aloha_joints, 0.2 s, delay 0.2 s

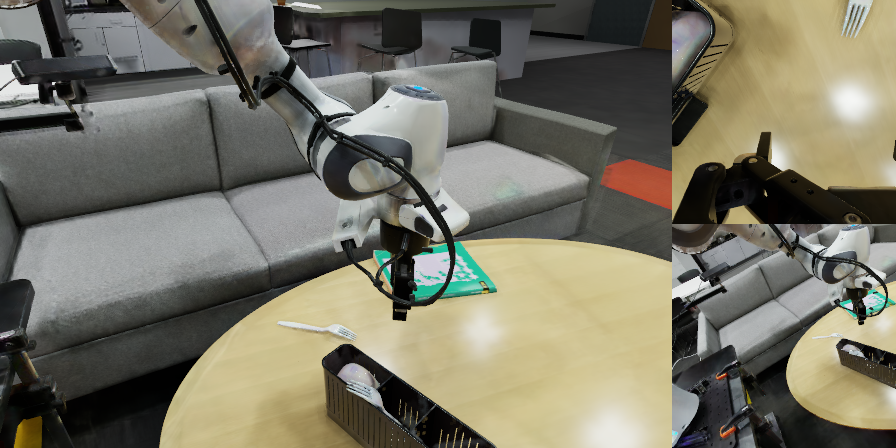R joints 10 64 -8 -75 16 141 25, 730 67 141, 4 6 -100, 52 85 7, 89. Camera 391 -423 601, 37 80 -48, 91 -42 0
[0.180, 1.124, -0.131, -1.307, 0.275, 2.459, 0.431, 1.00]

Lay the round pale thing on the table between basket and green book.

[0.183, 0.951, -0.198, -1.554, 0.329, 2.495, 0.600, 1.00]
